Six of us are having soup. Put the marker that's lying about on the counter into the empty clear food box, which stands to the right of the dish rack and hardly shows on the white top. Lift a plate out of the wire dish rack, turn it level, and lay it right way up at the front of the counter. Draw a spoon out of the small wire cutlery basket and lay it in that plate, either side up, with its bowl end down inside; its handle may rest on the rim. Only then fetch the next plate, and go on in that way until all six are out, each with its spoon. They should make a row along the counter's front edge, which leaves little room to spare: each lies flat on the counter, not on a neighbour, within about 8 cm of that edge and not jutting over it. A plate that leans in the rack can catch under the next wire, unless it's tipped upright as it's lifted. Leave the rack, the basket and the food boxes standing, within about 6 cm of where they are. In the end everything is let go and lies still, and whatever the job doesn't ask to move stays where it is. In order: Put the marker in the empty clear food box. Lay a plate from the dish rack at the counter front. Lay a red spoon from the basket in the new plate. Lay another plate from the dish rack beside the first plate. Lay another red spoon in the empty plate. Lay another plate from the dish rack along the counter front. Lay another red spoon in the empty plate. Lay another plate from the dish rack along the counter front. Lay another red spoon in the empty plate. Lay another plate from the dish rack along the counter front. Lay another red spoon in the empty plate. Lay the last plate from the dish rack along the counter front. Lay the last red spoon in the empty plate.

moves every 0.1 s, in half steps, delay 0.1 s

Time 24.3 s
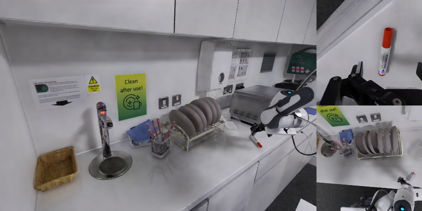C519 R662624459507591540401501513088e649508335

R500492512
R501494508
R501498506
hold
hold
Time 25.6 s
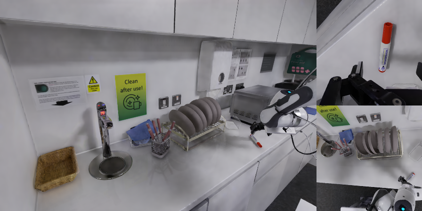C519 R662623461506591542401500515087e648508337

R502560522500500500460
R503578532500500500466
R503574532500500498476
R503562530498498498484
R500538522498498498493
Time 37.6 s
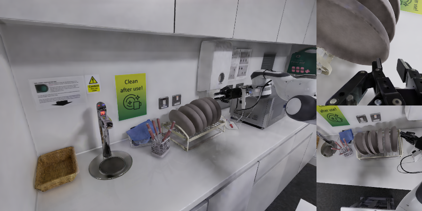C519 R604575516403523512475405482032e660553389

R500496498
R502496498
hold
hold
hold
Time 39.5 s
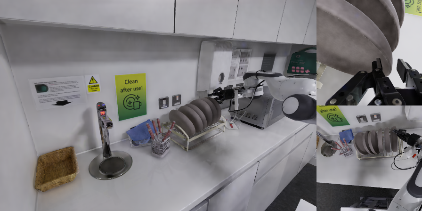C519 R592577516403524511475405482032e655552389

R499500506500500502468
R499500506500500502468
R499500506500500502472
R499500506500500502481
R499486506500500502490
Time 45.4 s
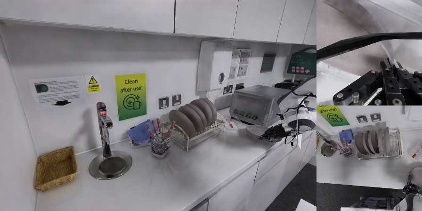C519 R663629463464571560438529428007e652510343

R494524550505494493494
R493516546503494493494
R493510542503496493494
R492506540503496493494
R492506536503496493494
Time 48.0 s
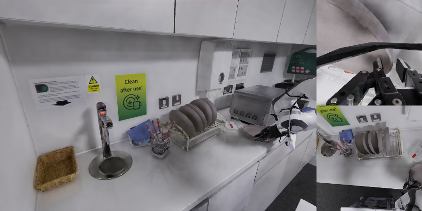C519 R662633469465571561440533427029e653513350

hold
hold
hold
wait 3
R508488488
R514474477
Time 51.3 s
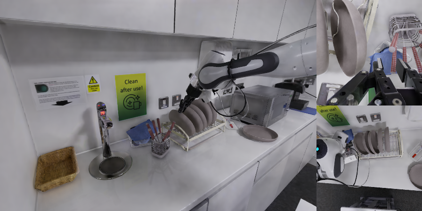C519 R530577447462589524439495421029e632512341

R354560559467498508500
R399572551476498504500
R430576540482498501500
R460556527488498500500
R481534517491500497500
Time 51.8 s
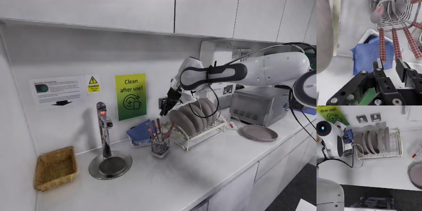C519 R507586454457589511441481422029e623526364

R494516511493500497500
R499510508495500495500
R501512506495498495500
R503516504495498495500
R499518504
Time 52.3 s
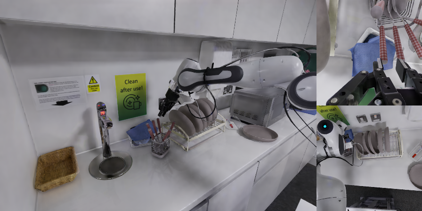C519 R506587455457590510441480422029e621529366

R497514505
R496508503
hold
hold
R502496500
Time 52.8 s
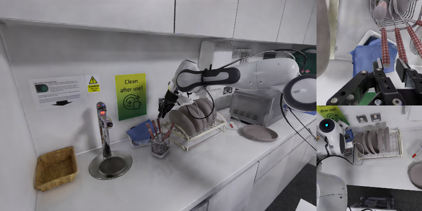C519 R505589456458590508440479422029e620530368

R502496498
R504498497
R504500497
R504500497
R504500497
R504500497
R504500497
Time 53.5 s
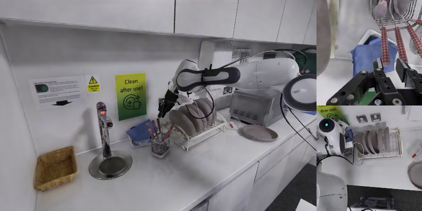C519 R505589456458590508441479422029e619531368

R496516499
R488530500500500498500
R478554502
R466572506499500496500
R465570510
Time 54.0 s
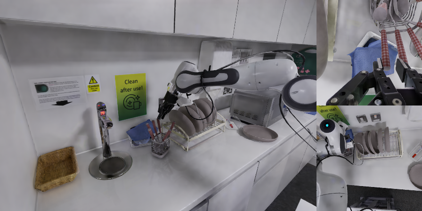C519 R505592455459591507441479422029e619531368

R464558516
R471534521
R479514522505504503500
R483502521505506503500
R485498519505506503500
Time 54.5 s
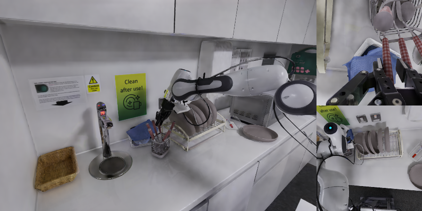C519 R502601455461592505442480421029e616535370

R487498516505504503471
R487502516505504503471
R488504514503504504474
R489504510500504502484
R492490499505504503485
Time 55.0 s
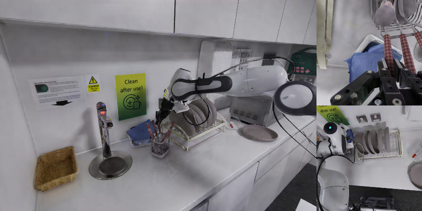C519 R501601456460591507442480421015e615535371

R494472489509502505485
R497446470516502510485
R504422453520500511490
R515402435524500510490
R525390421524500508490
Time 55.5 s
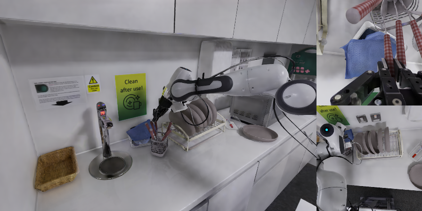C519 R496594456454587515442483420015e616533368

R534380425519502505490
R538378435513502504490
R538396451506502501490
R536420463
R534460470
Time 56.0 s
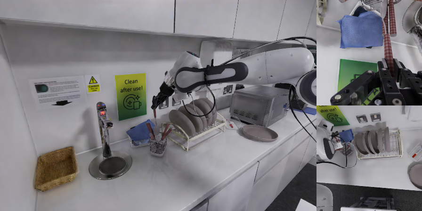C519 R495571449449582527443490419015e620522357

R530488473493500495490
R526504475493500495490
R524506476493500495490
R524506476493500495490
R524506476493500495490
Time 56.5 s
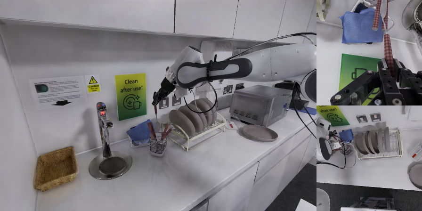C519 R496567449449581528442491419015e621521355

R523504478493498495490
R519500481
R512498488
R505498493
hold
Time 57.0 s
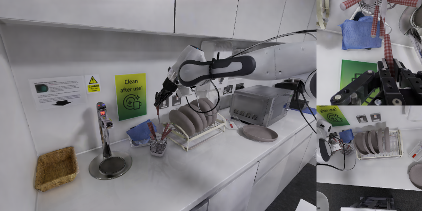C519 R499567446451583525441489420015e622519353

hold
R497502505
R497500505
R497500505
R497500505
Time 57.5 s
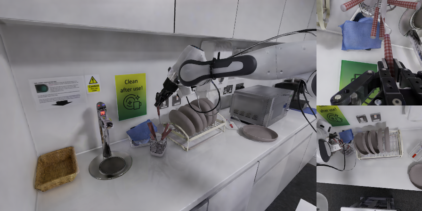C519 R500567445451584525442490419015e623519353

R495500505
R494500503
R494500503
R494500503
R498480500
R500460498
R513434494498504502490
R526412487496506503490
R570420492487520504490
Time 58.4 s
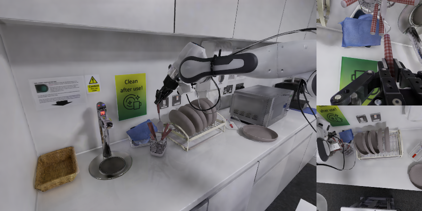C519 R500563446450583524442489419015e623518352

R609434500479532506490
R654454511469548507490
R683472516463558508490
R699488515461564509490
R703498511459566509490
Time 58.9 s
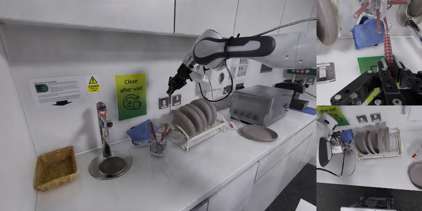C519 R520551449448583521429472435015e630513345

R702508507459568509490
R700514505457568509490
R698522505457566509490
R696526506457566511490
R692534508457566511490
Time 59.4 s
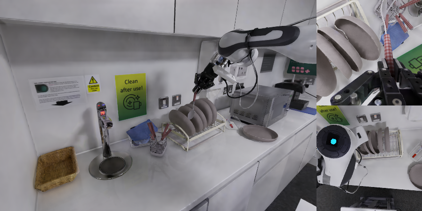C519 R556552455449584518415454475015e637508334

R688538509457566511490
R682544510457564511490
R678546511458564513490
R674552511458562513490
R673556514456562514490
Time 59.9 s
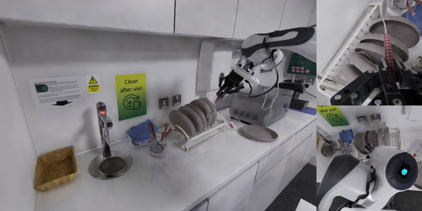C519 R591559460449584516418447520015e642507331

R671560516456562514490
R666566523456560514490
R663574527456560515490
R661578532456560515490
R660582534458558515490
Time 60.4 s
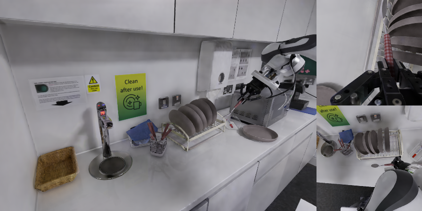C519 R625571464447584514436450559015e648508336

R660580538458558515490
R659582540458556513490
R658582545456556514490
R658586547456556514490
R658590548458556515490
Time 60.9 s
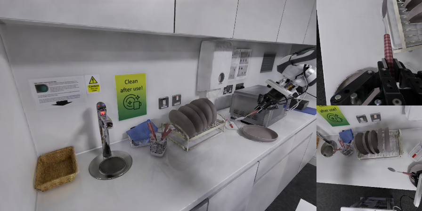C519 R656587469444582513465463586015e656513348

R658594548458554515490
R658598548458554515490
R659600550458552513490
R657602553458552513490
R642602549462548513490
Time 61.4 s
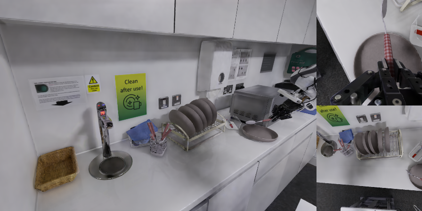C519 R686604475441580514498481598015e668524363

R627602546463542510490
R585596536473530507490
R551590528478520504490
R522568521486512500490
R507548515488508500490
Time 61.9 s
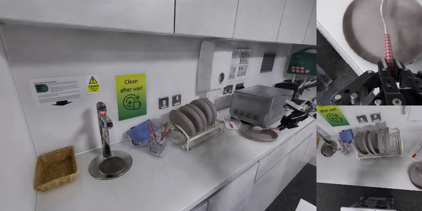C519 R705623480439578514518496598015e679540375

R504524512492508499490
R506510509491508497490
R505504507493508497490
R505502507493508497490
R505504505491508497490
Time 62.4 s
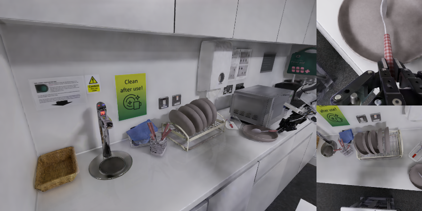C519 R705627481438578514518497598015e680544377

R505506505491508497490
R505506503493506497490
R502506502495504497490
R502506502
R502504500
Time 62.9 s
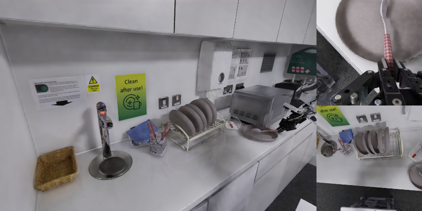C519 R706627482439578513521500598015e680544377

hold
hold
hold
hold
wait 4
R500500498500498500514
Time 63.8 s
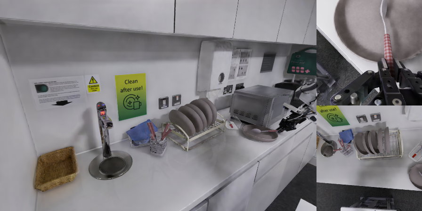C519 R706628482440579513522500598015e680544378

R500500498500498500513
R498500498500498500513
R498500500500498500505
hold
hold
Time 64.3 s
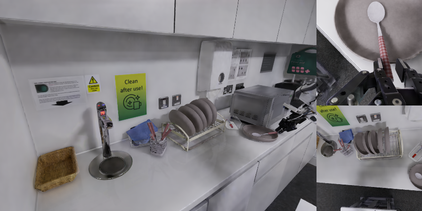C519 R706628482440579513522500598028e680544378

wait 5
R506480497
R512462496
R511428494511492504500
R510402488524484508500
R471396483535476512500
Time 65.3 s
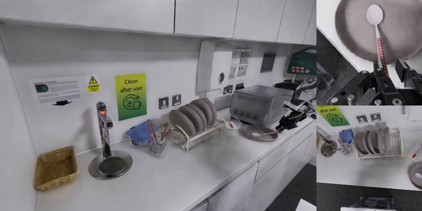C519 R707623483440579514519497598028e680544377

R426396480543470515500
R373400479552466518508
R333404473556462519508
R315408470558462519506
R310414469562464516500
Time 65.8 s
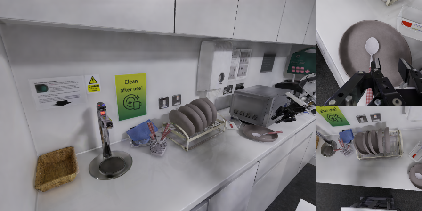C519 R693606483430569520498470596036e677535371

R313418471563464516500
R317422472565464515500
R324428479565464515500
R329430486567464515500
R333434498570464517500
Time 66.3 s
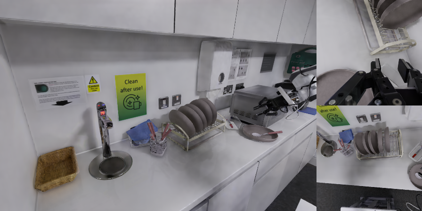C519 R658590482417552522478435573036e667523363

R337438507570462517500
R344442522572460516500
R349446531574458518500
R359452552576456520500
R368460573577452522500
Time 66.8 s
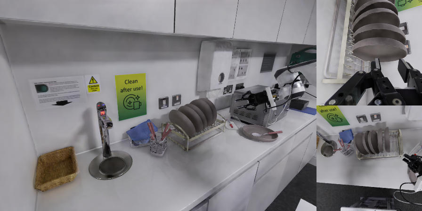C519 R626578485407535515471409529036e662523364

R388474594575450524500
R409486609571452523500
R444496590552464520500
R459506580541472515500
R463510567535476512500
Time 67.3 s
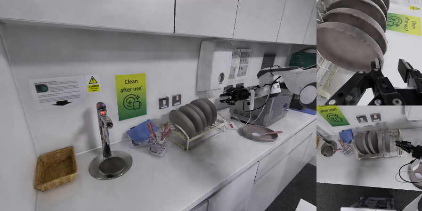C519 R606574499402521500479404483036e661539380

R453508546526482508500
R442510528517488505500
R454508514511492502500
R470502505506496501500
R488496504
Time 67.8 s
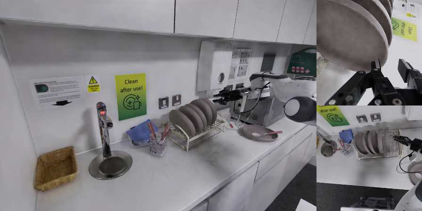C519 R597576505402517494485406470036e659555390

R499496504
hold
hold
R500504502
R498504500
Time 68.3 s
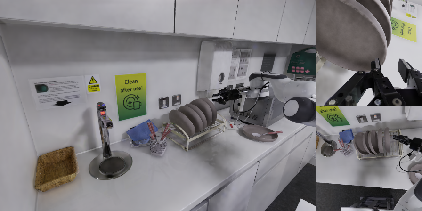C519 R597575506402517494486406469036e659555390

hold
hold
hold
hold
R483502497
R467504495
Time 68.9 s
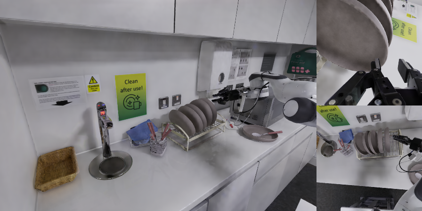C519 R597575506402517494486406469036e658556391

R446508493
R430510493500500498500
R434510495
R446508495
R471504495
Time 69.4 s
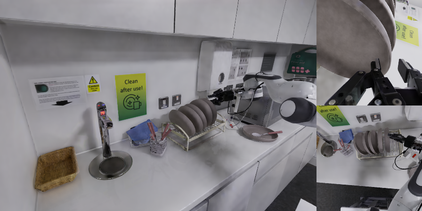C519 R587577505402518492486406468036e655556391

R489500496
R502498498
R504496497
R504496497498504500464
R504496497498504500464
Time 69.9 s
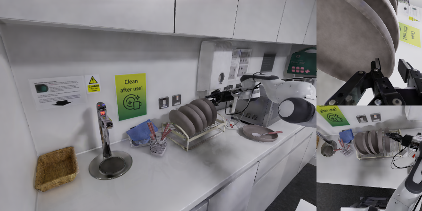C519 R584578505402518492486406468034e653556391

R503496495498504500468
R501500494498502500477
R499490492498502500486
R499476494498500502492
R503446493498500502493
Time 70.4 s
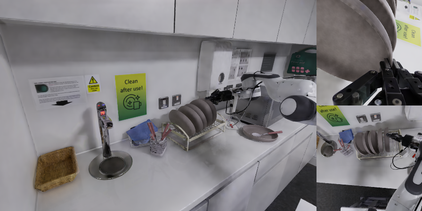C519 R584576504402519493485407468008e654553390

R507422493498500502493
R514400486
R520388476494500501494
R518402475494500501494
R514422473492498501494
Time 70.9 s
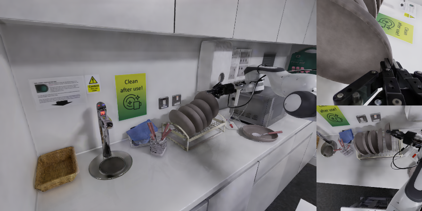C519 R586562503402519495484408465006e654547387

R506454477492496503494
R503478481490496504494
R500494488491496506494
R500498490491496506494
R501496492493496505494
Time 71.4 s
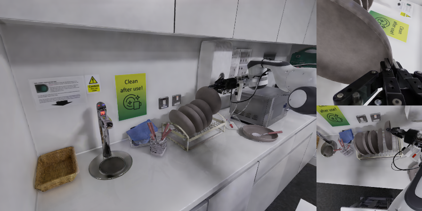C519 R587555501402520496483408466006e654543384

R501492494493496505494
R501492494494496503494
R502494498
R502496502
R501498504
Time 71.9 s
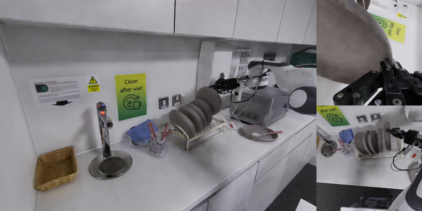C519 R587555500402518494485406468006e655543384

R501498506
R499500506
R499502506
R499504504
R499506504
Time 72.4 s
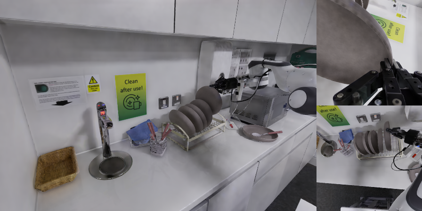C519 R587554500402518494485406469006e655543384

R496504503
R496502501
R496500499
hold
hold
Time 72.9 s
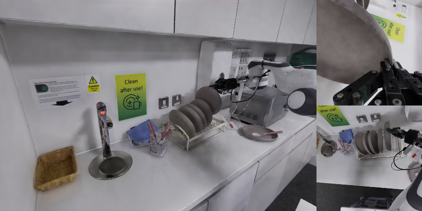C519 R587555500402517493486406468006e655544385

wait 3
R512496486505500493494
R522492472510500486494
R544488438523500470494
R567488404535500454494
R581506369547498439494
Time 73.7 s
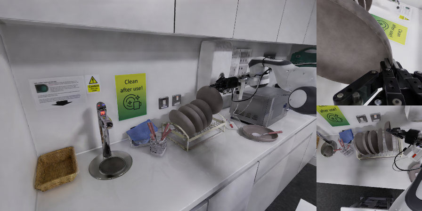C519 R589554498403524494480409463006e654540381

R589526343553500430494
R584564334557502428494
R575600329556502426494
R564656323551502427494
R555710318543502428494
